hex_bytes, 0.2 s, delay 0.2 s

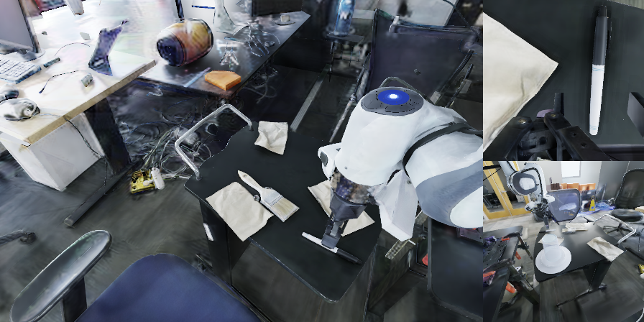R 198 523 309, 1 100 2, -52 2 -86, 60. Camera 577, -1 70 72, 100 1 0

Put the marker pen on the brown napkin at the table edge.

7FD804803800800800530
